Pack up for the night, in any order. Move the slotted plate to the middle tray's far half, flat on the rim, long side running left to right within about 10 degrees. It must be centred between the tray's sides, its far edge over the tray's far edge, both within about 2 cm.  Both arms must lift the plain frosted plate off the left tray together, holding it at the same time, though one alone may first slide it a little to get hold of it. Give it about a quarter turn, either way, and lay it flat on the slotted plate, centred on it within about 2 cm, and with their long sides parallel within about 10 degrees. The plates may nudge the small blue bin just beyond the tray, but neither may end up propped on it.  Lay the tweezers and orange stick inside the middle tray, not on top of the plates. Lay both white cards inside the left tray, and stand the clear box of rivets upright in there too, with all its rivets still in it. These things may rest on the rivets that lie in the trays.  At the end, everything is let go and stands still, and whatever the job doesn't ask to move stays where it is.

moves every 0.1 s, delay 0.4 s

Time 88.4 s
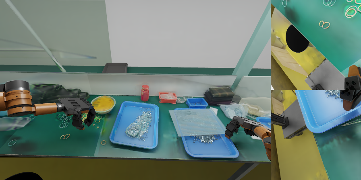C536 R649681369462590479417457465105e688592285 L422657371496592460508540591049e320573321 E500537

R505500490500493500500e507488491
R506501490500493499500e506489491
R506501490500493499500
R506501490500493500500
R507501491499493499500
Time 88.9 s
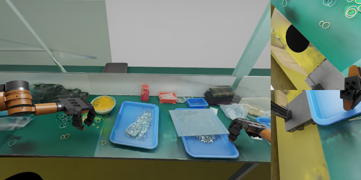C536 R650681364465590475422457455105e692585282 L422657371496592460508540591049e320573321 E500537

R508501491499493499500
R507500492500494500500
R507500491500494499500
R506501490500495499500
R506501490500497499500
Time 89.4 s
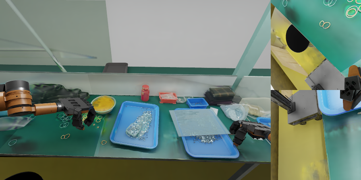C537 R653681359469590470428457445105e695577279 L422657371496592460508540591049e320573321 E500537

R505500490
R504500490
R503501490
R503501490
R503501490
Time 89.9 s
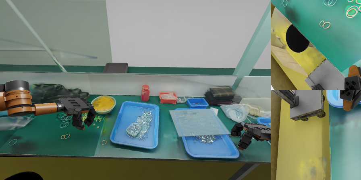C537 R656678356472590468434457439105e696567280 L422654371496592460508540591049e320570320 E500537

R502501489
R502501489
R503500490
R503500490
R503501489
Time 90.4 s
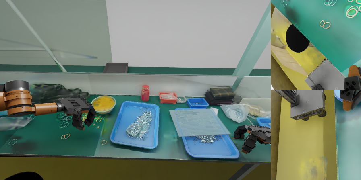C537 R657678350472591468434458438105e697564280 L422654371496592460508540591049e320570320 E500537

R503501489
R503501490
R503500490
R503500489
R502501489
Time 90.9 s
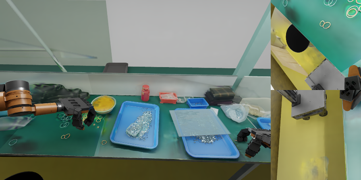C537 R659678345472590468434458438105e697562279 L422654371496592460508540591049e320570320 E500537

R502501490
R502500491
R502500492
R502501496
hold
